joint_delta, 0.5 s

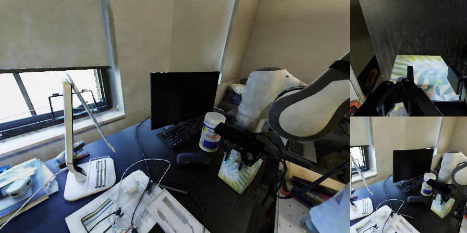R joints -12 -13 17 -171 7 158 102, 318 10 143, 0 -2 -100, 98 -22 0, 51. Camera 296 463 515, 51 -73 -45, -79 -60 8

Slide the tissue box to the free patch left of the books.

R499564500498501563504501
